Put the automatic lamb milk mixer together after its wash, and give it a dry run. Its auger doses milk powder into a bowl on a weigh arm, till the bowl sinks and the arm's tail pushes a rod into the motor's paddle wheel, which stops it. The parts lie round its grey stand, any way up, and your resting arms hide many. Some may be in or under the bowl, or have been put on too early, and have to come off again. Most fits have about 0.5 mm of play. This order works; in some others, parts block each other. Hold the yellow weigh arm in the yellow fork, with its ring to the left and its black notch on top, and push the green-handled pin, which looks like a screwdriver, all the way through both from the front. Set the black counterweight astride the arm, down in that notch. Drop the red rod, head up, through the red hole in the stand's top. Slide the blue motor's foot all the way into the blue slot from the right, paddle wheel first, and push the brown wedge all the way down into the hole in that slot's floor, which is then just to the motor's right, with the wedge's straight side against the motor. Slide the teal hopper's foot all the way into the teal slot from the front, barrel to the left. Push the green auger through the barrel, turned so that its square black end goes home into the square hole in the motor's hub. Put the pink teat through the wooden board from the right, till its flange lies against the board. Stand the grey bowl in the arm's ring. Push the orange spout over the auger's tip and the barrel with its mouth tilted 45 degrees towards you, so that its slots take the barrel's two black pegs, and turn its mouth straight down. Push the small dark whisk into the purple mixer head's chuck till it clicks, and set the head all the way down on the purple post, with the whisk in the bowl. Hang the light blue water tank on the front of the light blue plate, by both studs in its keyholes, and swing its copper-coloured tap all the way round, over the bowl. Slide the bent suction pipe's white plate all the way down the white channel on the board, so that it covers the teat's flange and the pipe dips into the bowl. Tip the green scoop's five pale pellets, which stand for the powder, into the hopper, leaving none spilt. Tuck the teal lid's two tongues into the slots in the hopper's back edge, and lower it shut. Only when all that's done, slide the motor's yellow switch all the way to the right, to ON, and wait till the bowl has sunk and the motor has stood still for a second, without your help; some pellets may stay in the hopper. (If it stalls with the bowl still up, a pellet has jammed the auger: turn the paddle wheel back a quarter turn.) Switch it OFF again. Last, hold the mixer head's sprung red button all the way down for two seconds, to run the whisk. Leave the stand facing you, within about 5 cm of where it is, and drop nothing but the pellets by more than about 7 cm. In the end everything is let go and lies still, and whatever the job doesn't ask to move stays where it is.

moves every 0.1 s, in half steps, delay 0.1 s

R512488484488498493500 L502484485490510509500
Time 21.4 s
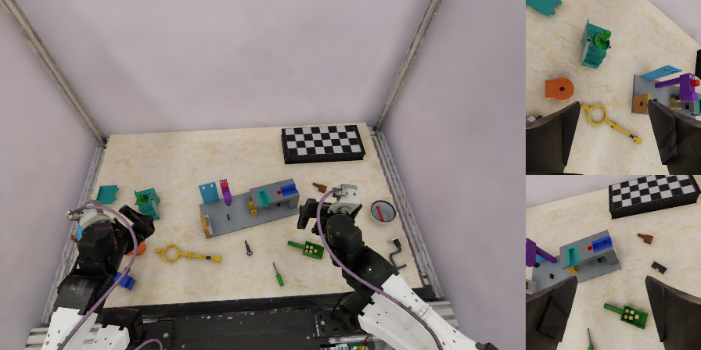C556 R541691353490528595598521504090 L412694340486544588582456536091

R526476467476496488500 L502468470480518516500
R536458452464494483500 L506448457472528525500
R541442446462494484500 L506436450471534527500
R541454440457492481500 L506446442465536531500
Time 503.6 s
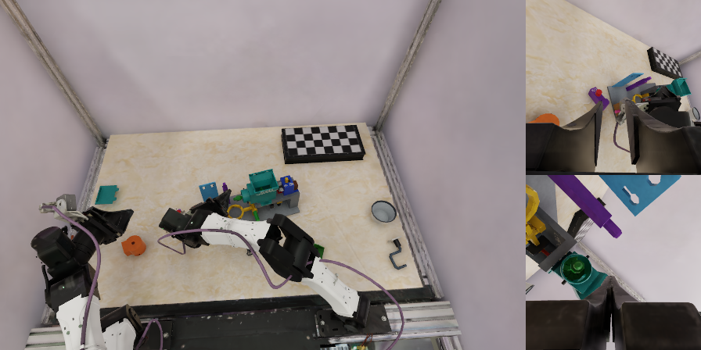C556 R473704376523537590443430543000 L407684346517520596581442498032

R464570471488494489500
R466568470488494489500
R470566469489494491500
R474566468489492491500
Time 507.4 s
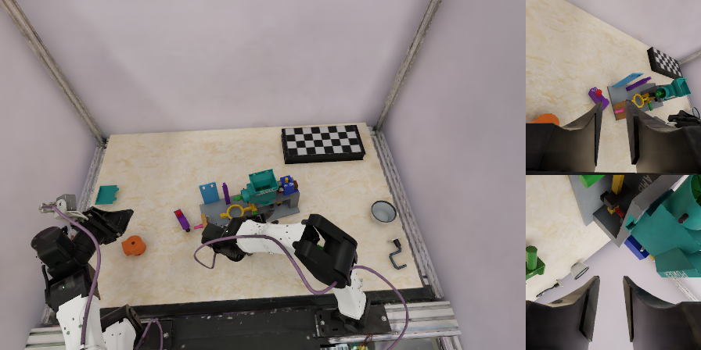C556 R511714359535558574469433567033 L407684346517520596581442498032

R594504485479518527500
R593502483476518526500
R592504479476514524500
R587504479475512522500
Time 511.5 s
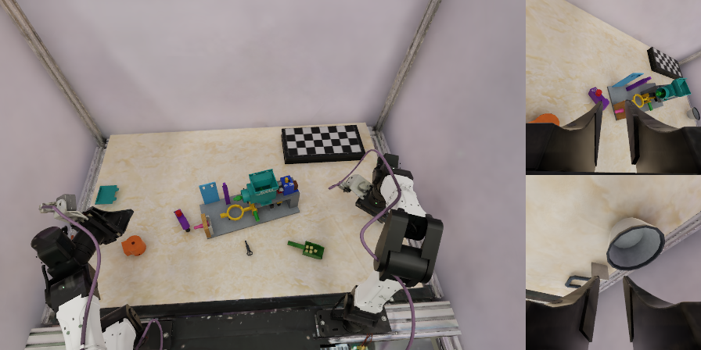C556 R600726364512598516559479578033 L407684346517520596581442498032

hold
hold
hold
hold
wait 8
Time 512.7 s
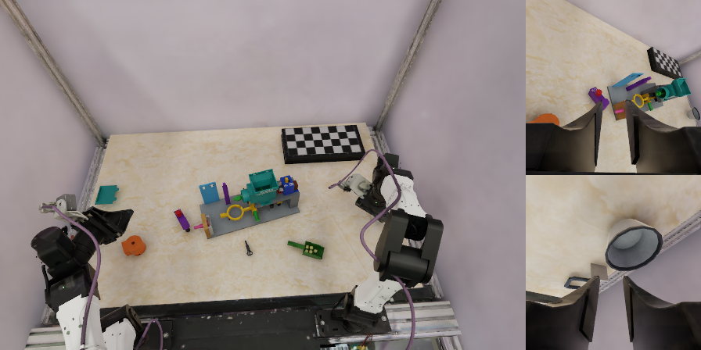C556 R600725364512598517559479578033 L407684346517520596581442498032

R499502496
R499502496
R499502496
R498522501498504501500
R497536503499506502500
R497538503499506502500
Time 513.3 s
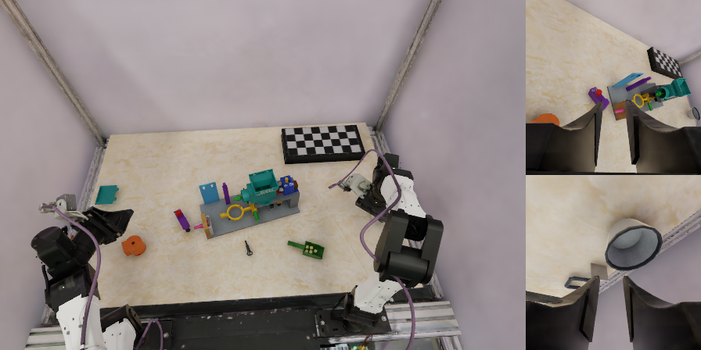C556 R600726364512598518559478577033 L407684346517520596581442498032

R498544507498506501500
R498546509
R500546508
R500544506496502501500
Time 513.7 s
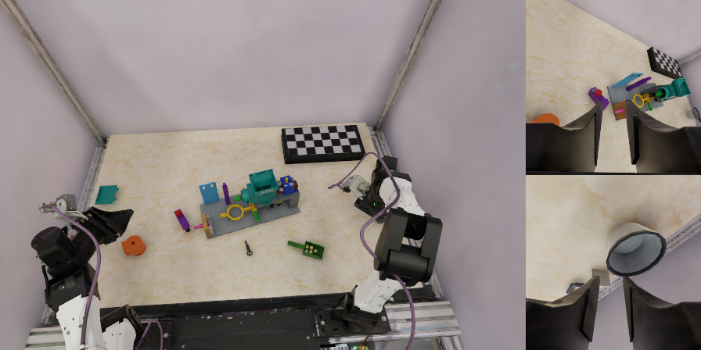C556 R600729365512598518562478575033 L407684346517520596581442498032

R502538508
R504538507
R503536503
R503536503
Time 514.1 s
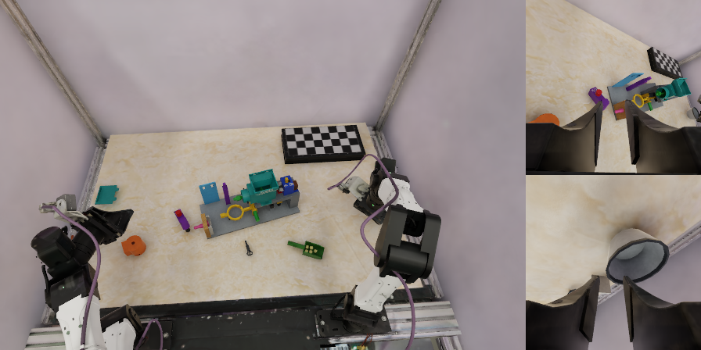C556 R600732365513597519562478575033 L407684346517520596581442498032

R502536501
R502532501
R500530500
R500524500
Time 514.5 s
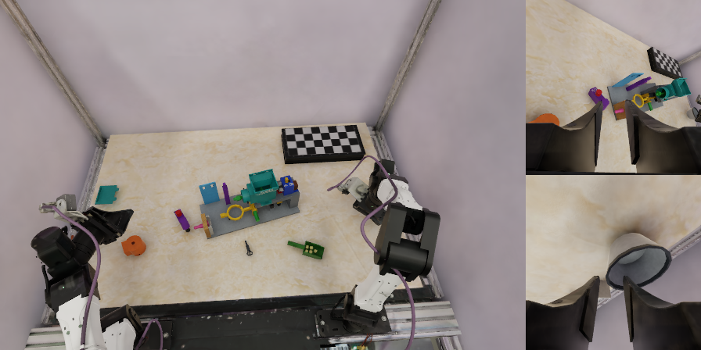C556 R600734366513597519562477575033 L407684346517520596581442498032

R500522500
R499522498
R499522498
R499520498
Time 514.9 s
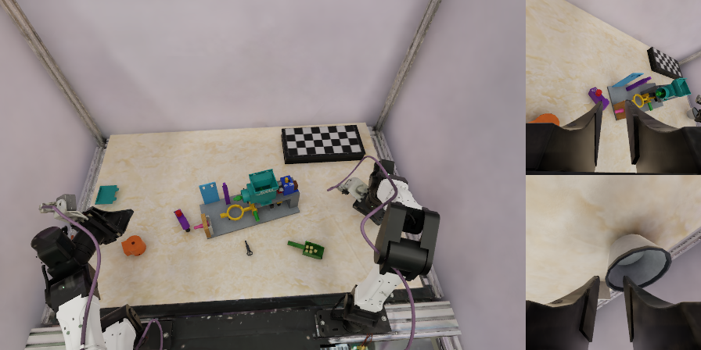C556 R600735366513597519562478575033 L407684346517520596581442498032

R499512498
R500504500
hold
hold
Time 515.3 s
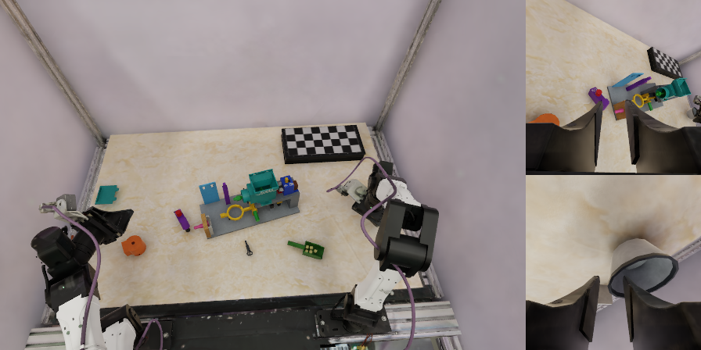C556 R600737366512598517562479575033 L407684346517520596581442498032

hold
hold
R500500500500500500467
R500500500500500500467
R500500500500500500479
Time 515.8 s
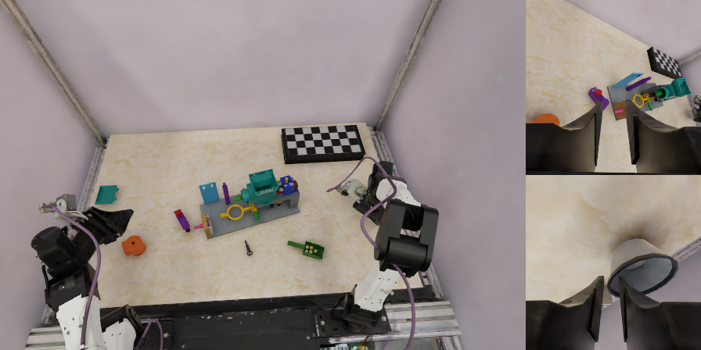C556 R600737366512598517562479575014 L407684346517520596581442498032

hold
R499500498498500501496
R499500498498500501495
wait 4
R499484498
R499470498
R499454498
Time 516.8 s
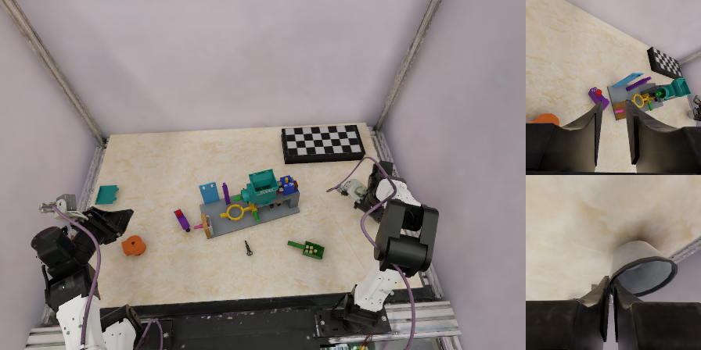C556 R600737366512598516562480576006 L407684346517520596581442498032

R501440504
R504444513508500498496
R505452515510500497495
R504462513512500497495
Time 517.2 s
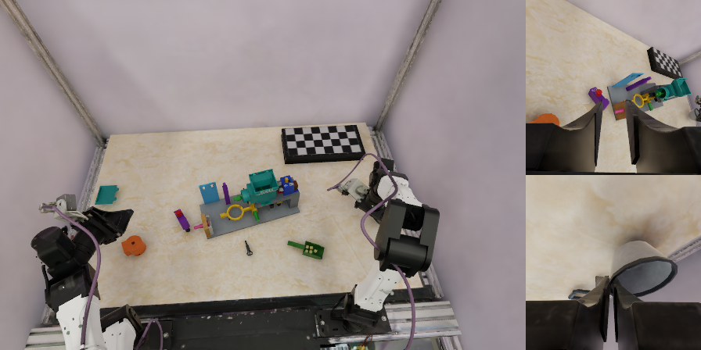C556 R600734364511599512562484576006 L407684346517520596581442498032

R505464515512502497496
R506464519513502496495
R506464519513500496495
R506466519512500497496
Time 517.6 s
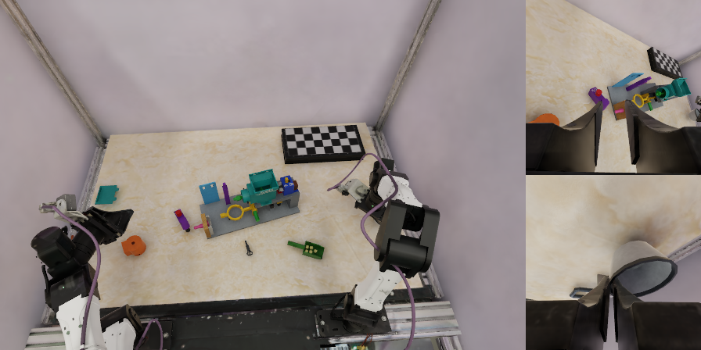C556 R600733364511599512562484576006 L407684346517520596581442498032

R505476515510500497496
R502490508
hold
R499506498
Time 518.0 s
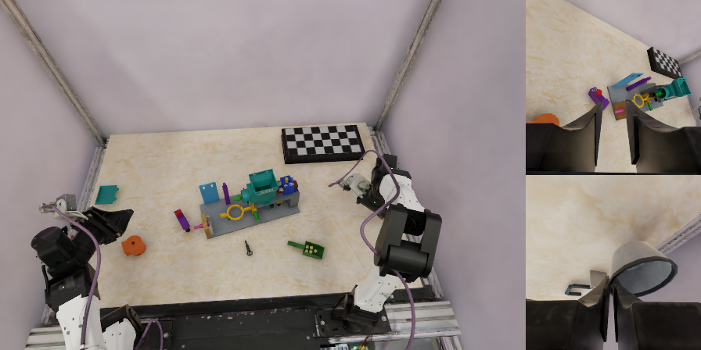C556 R600729366512598517562479575006 L407684346517520596581442498032

R499506498
R499506498
R499506498
R499506498
R499506498
R499506498
R499506498
R499506498
R501506498
R501506498
R499506498
R499506498
R499506498
R501506498
R499504498
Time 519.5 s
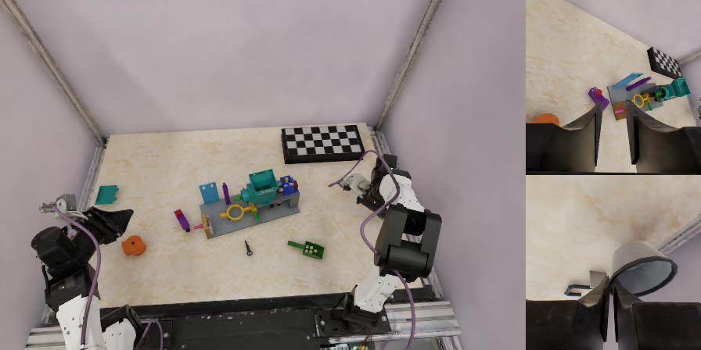C556 R600729366512598517562479575006 L407684346517520596581442498032

R499504498
R469502493498498501496 L517506508499502504500
R440500488498496501496 L532510518498502509500
R416498483500492500496 L545516524498504513500
R430488489504494499496 L527514521499498511500
R434476488508492498496 L516516525500492513500
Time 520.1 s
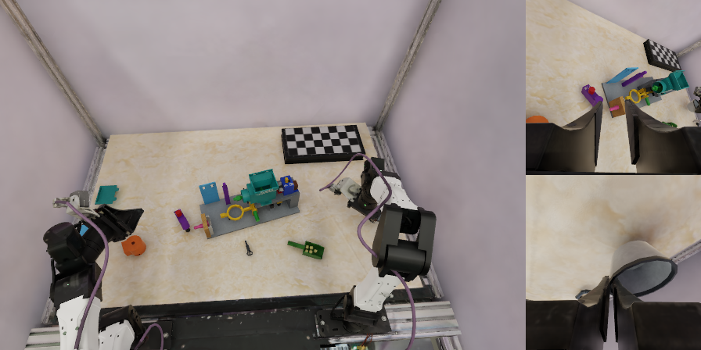C556 R591733364510599514559483579006 L415684347523522595583444493032

R436470489512490497496 L513520530498488513500
R424472483510484497496 L527522534498492515500
R440476486508486498496 L517518528500492513500
R440478488508486498496 L494510521501488510500
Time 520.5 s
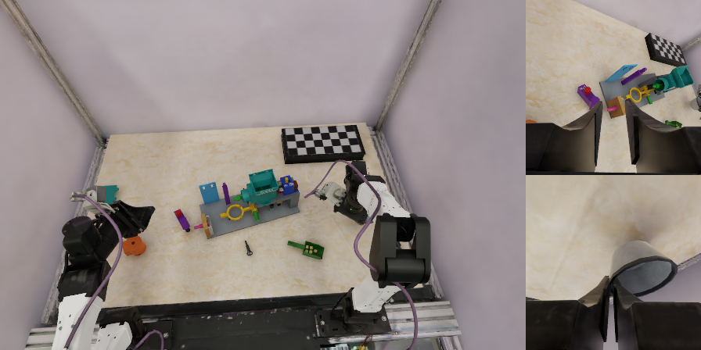C556 R580731362509598517552481583006 L421687350524525594585448492032

R439480483507484496496 L479504513504486507500
R424482474507478496496 L481500508504490505500
R439480483508482498496 L487500506504494505500
R442478486510482497496 L489500505503496503500
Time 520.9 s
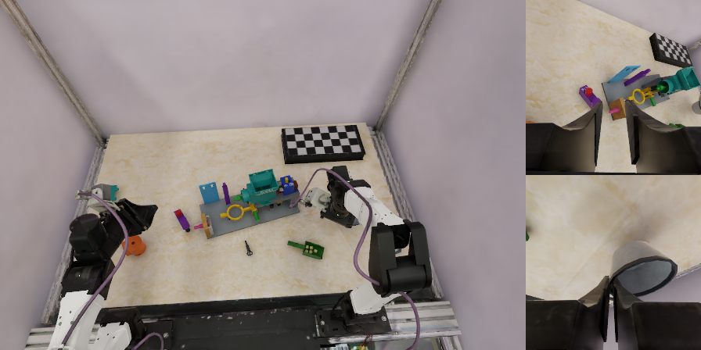C556 R569731359508598518542480588006 L421688352521526594586450495032

R442480486510482497496 L493500504503496503500
R429482479507478496496 L495502504
R414480477508472498496 L496502501
R417478479510472497496
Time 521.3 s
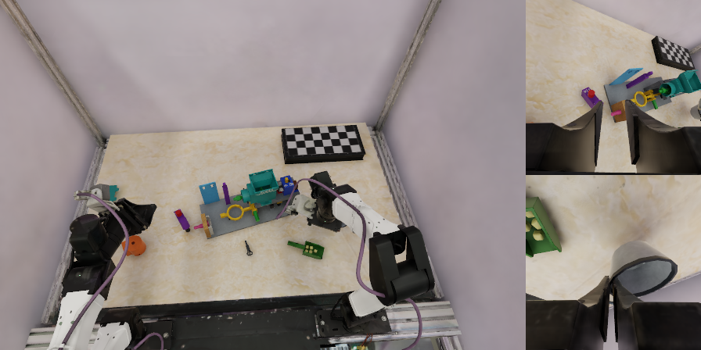C556 R558730357507598521530478593006 L420688352518525595587451496032

R436480479508478498496
R435482477508476498496
R433482478510476497496
R429480477510474497496
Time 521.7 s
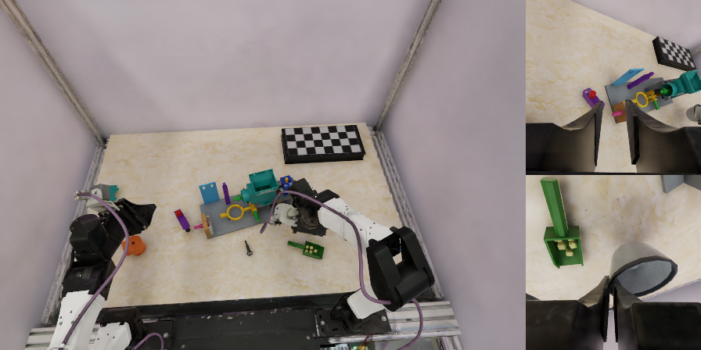C556 R546729354504597524515476596006 L420688352518525595587451496032

R422480475510470497496
R421480479510470497496
R425480485510472497496
R419480488510470497496
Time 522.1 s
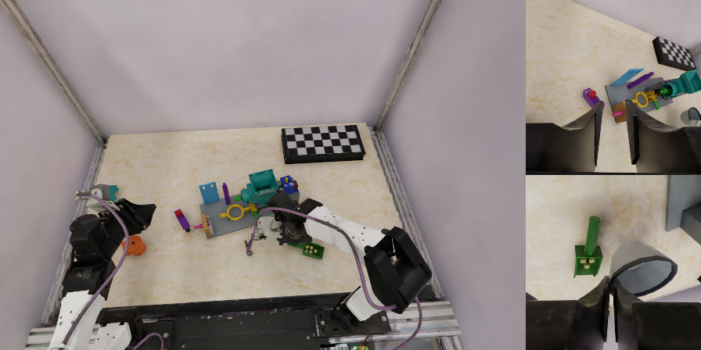C556 R533729349501597526497474597006 L420688352518525595587451496032

R413476494510470499496
R415472500511472501496
R408472500511470501496
R408472500513466500496
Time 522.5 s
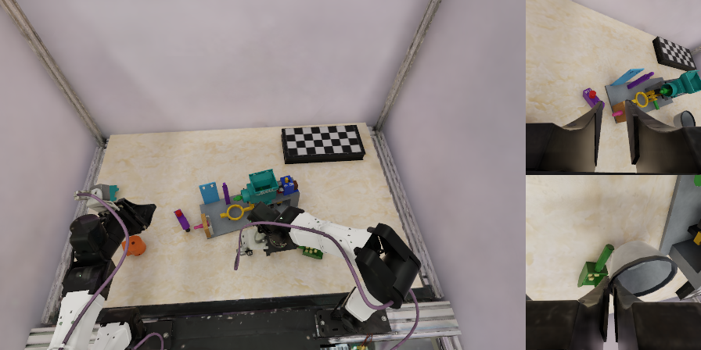C556 R521729345498596527481473594006 L420688352518525595587451496032

R411474501513466500496
R406472500513464500496
R402472506513464500496
R402470508511464503496
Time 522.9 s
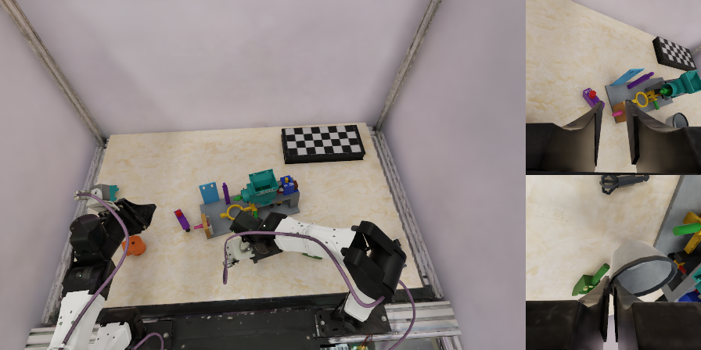C556 R509728343495596528465472590006 L420688352518525595587451496032

R398472509511464503496
R400472513511466501496
R400472515511470501496
R407474531509478502496
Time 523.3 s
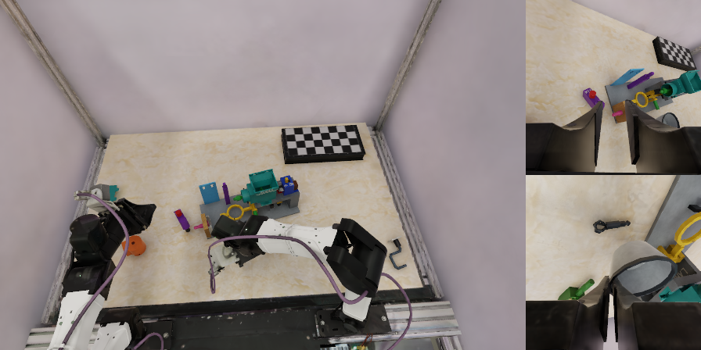C556 R495727343490595529451470582006 L420688352518525595587451496032

R420476546507488502496
R441476563506494500496
R458478569504496501496
R480482566
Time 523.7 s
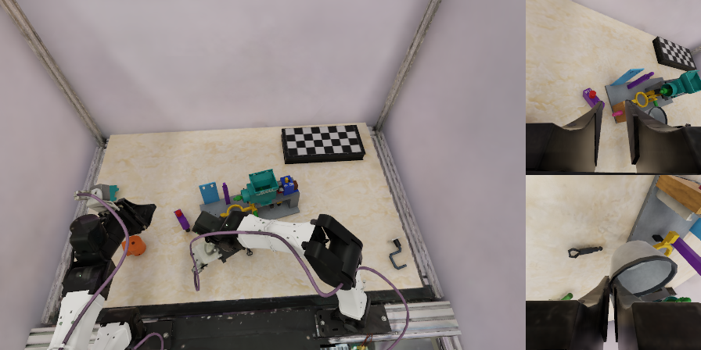C556 R482727348487595530447468578006 L420688352518525595587451496032

R487482562
R486482550
R483482542502494501496
R484484538502494501496
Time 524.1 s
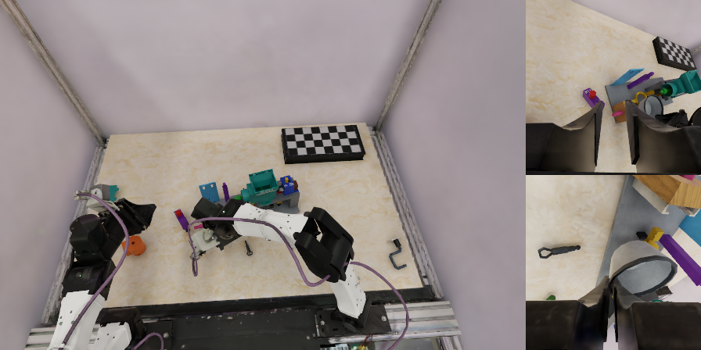C556 R480727357488594531447468578006 L420688352518525595587451496032

R488484539502494501496
R489486541
R492486538
R492486529
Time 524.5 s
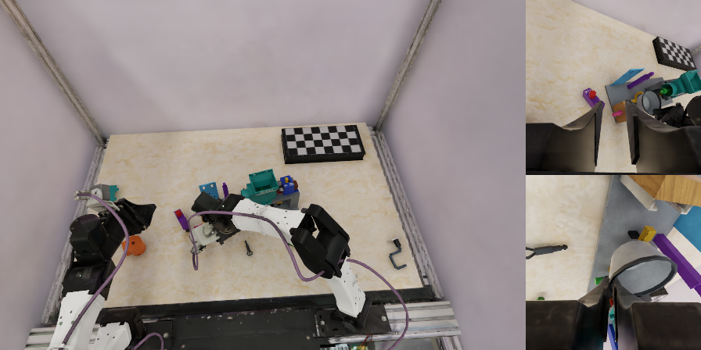C556 R480728361489594532446468578006 L420688352518525595587451496032

R495486524
R498486521
R497486518
R501486518
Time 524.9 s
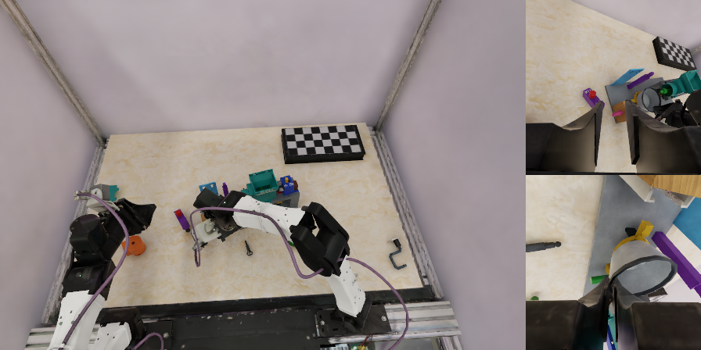C556 R481728363489594531446468578006 L420688352518525595587451496032

R503488518
R505488515
R503488512
R500488506
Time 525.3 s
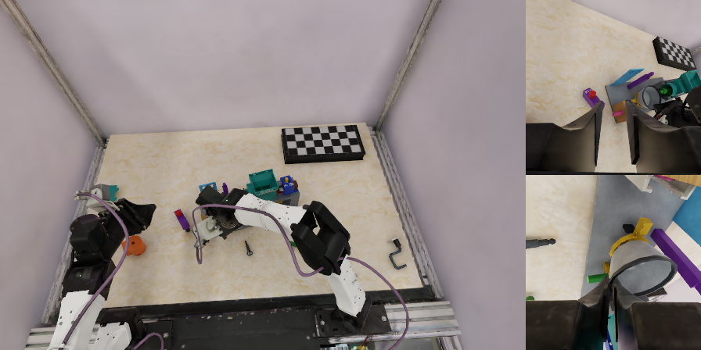C556 R482729365489594532446468578006 L420688352518525595587451496032

R497486505
R499486504
R499486504
R499486504
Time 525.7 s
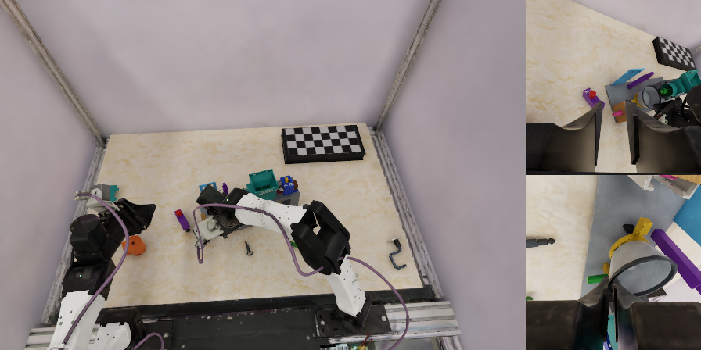C556 R482729366489594531445468577006 L420688352518525595587451496032

R499486502
R499486502
R499486502
R498488501
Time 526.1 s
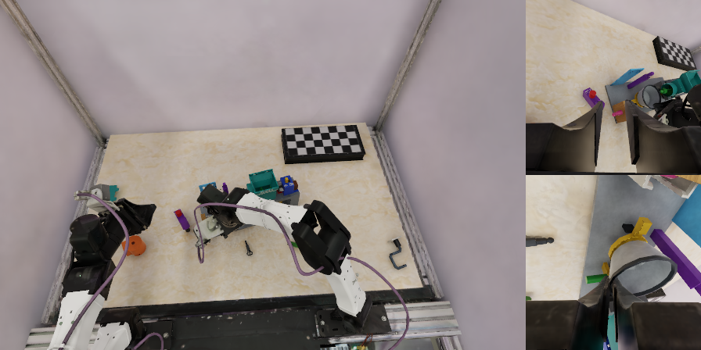C556 R482728366488594531445468577006 L420688352518525595587451496032

R498492501
hold
hold
hold
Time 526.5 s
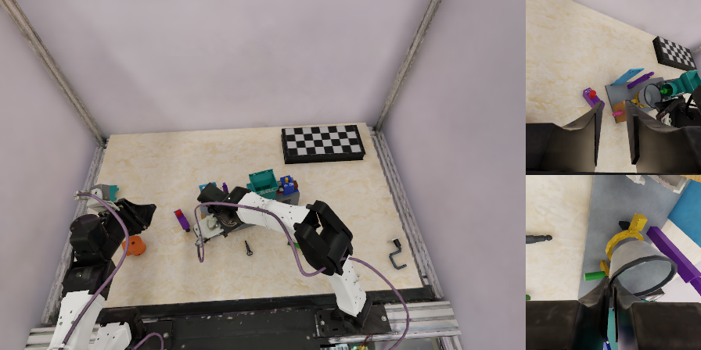C556 R482727366487594532445466577006 L420688352518525595587451496032

R498502499501502502496
R498502499501504504496
R498506499
R498508499
R498508501
R498506501
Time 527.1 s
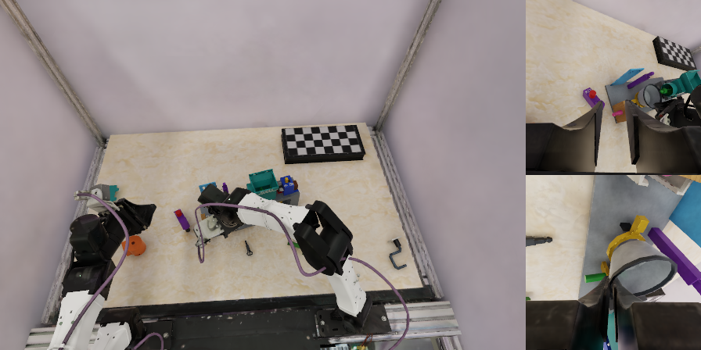C556 R482728366487594532445466577006 L420688352518525595587451496032

R498508501
R498510501
R498508501
R498506501
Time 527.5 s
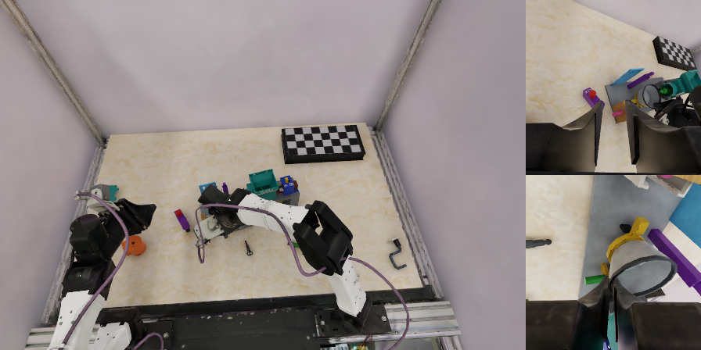C556 R481729366486594532446465576006 L420688352518525595587451496032

R500506494
R501508489
R500506487
R503502489
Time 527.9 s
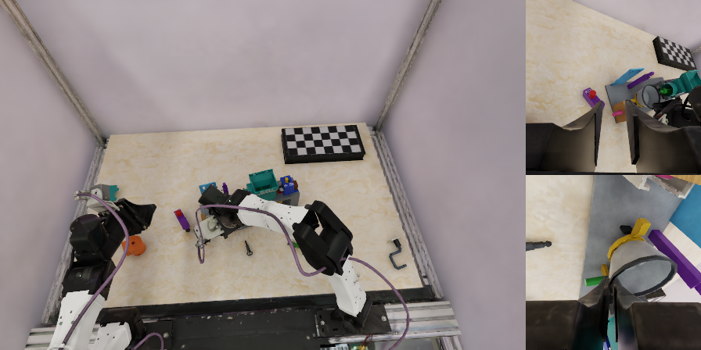C556 R481729366486593533446465577006 L420688352518525595587451496032

R505502488
R506504484
R504504486
R504504486
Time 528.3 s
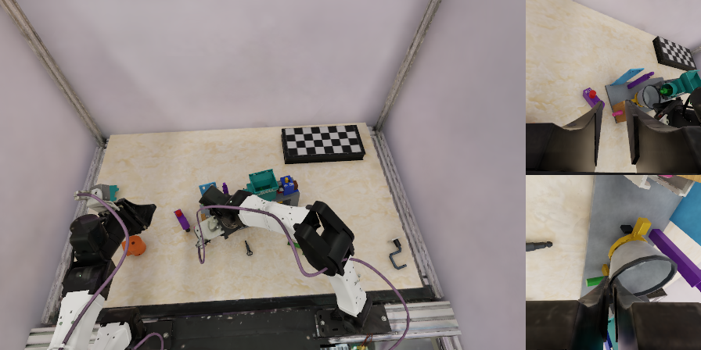C556 R482729366485593533447464577006 L420688352518525595587451496032

R504504491495502497496
R505504494491502496496
R503502495488502495496
R503502497485502492496
R499502498483502492496
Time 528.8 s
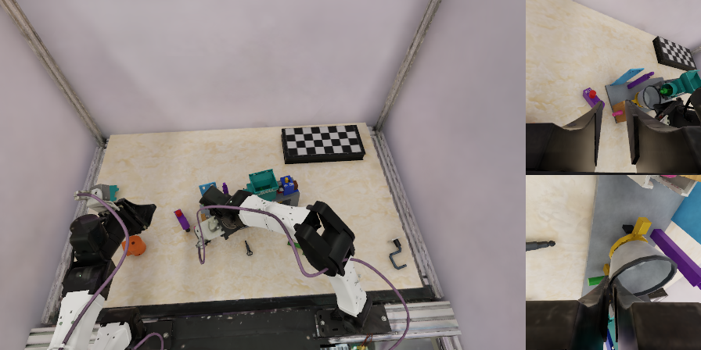C556 R482729365485594532447466577006 L420688352518525595587451496032

R499508502483502492496
R502520501480502489496
R505524496480500487496
R503524497480500489496
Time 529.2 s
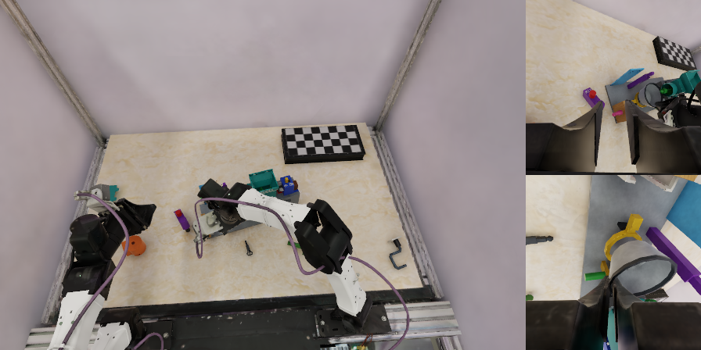C556 R481726366486595527447469579006 L420688352518525595587451496032

R503520495480500489496
R503520495483498491496
R503520495487498491496
R504522493490498493496
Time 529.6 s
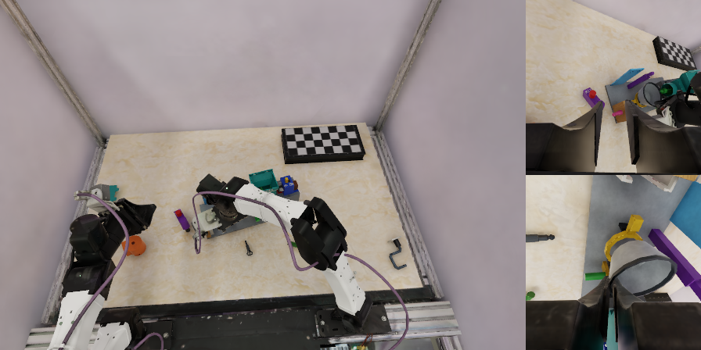C556 R481726367487597522447474581006 L420688352518525595587451496032

R504522493491498492496
R501520496492498494496
R501518496494498493496
R499512498
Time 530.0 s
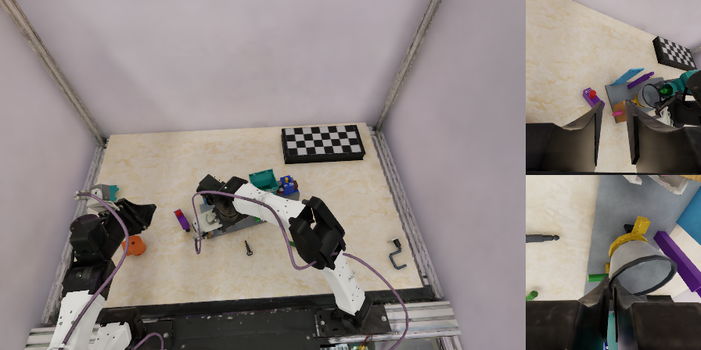C556 R481728366489598519447478582006 L420688352518525595587451496032

hold
hold
hold
hold
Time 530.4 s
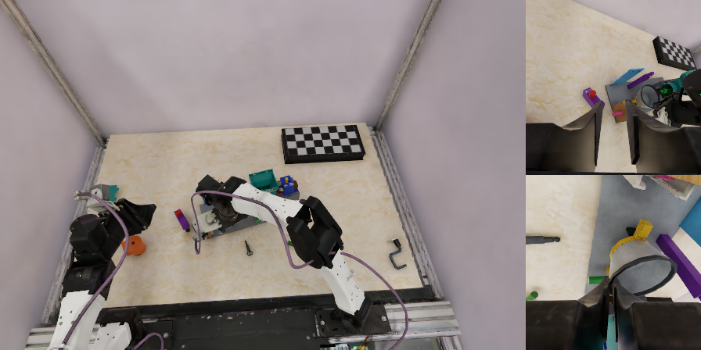C556 R481729366490598518446479582006 L420688352518525595587451496032

R499502498500500500526
R497502497500500500526
R497502497500500500523
hold
hold
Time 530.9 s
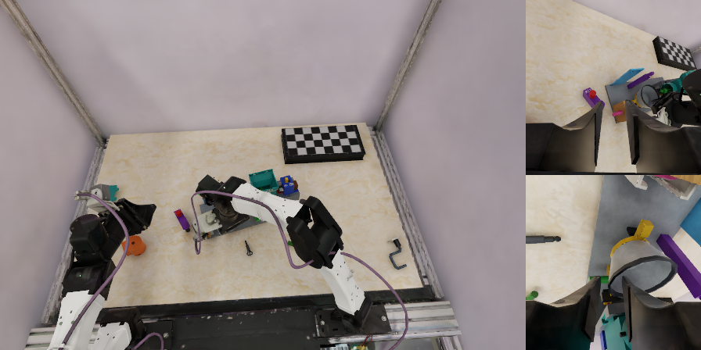C556 R482729366491598518446480582030 L420688352518525595587451496032

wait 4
R500494500
R499488498
R501478496
R503470495
R504454493
R507442488
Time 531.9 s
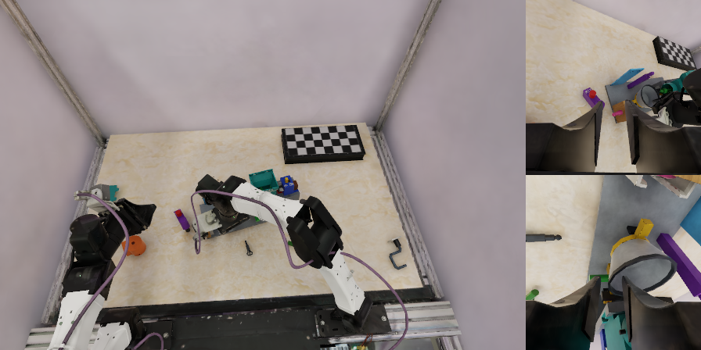C556 R482728366491598518446480582030 L420688352518525595587451496032

R505446490
R505456490
R504464491
R502468491
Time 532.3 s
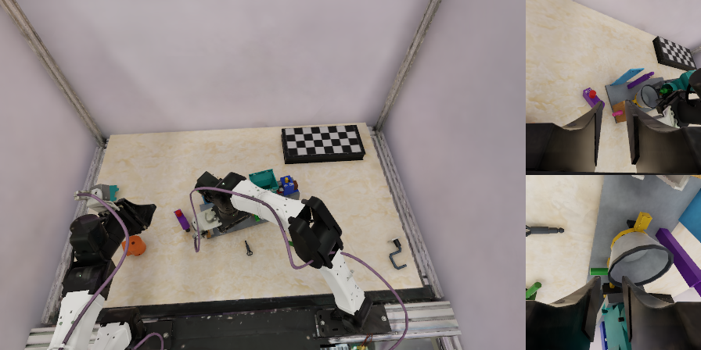C556 R482725365493598517445482582030 L420688352518525595587451497032

R500468494
R498468494504502505500
R496468495504500505500
R497472497504500505500
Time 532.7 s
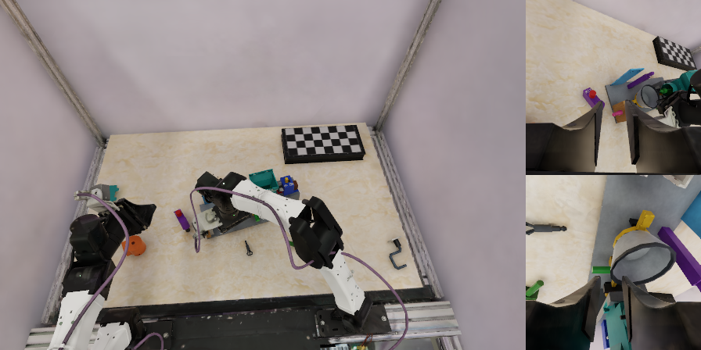C556 R483724365493598517446482582030 L420688352518525595587451497032

R498482499
R498494501
R500504500
R501508502
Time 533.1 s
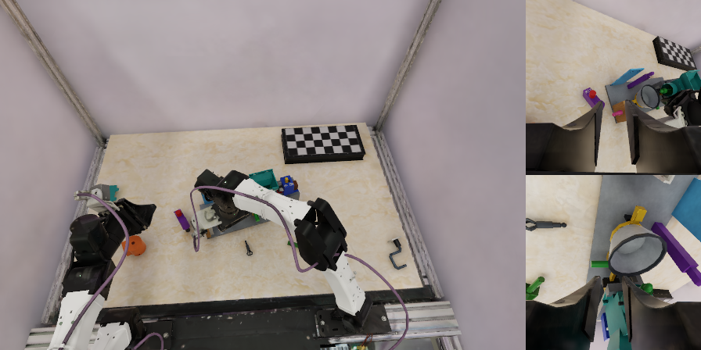C556 R482720364490598518446479582030 L420688352518525595587451497032

R500508500
R500508500
R500508500
R500508500
R500508500
R500508500
R501508502
R501506502
R500508500
R500508500
R500506500
R500506500
R500506500
R500506500 L493510498495512512540
R500504500 L486520496490522522540
L481528493486534531538
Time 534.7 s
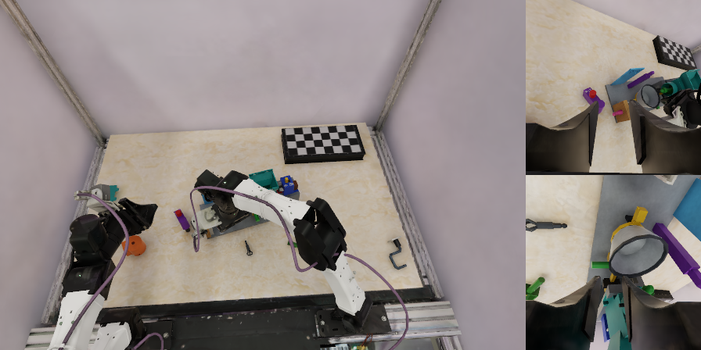C556 R482721364491598518446480582030 L419689352518527595588452496056

L485526492483542536511
L493516490486550537507
L496510487488554539500
L493514483488556539500
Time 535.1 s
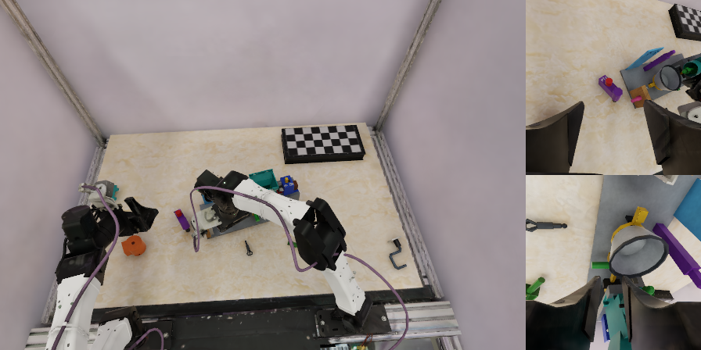C556 R482721364491598518446480582030 L414695352526541587593464489080

L492518481488556539500
L492520479488556539500
L491522478486554537500
L489520478485554536500
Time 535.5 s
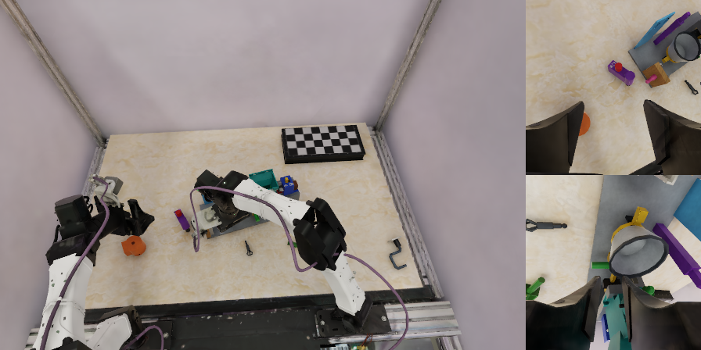C556 R482721364491598518446480582030 L411699351536554576593479471080

L487520477485552536500
L487522477485552536500
L488524474485552534500
L486524475483552534500
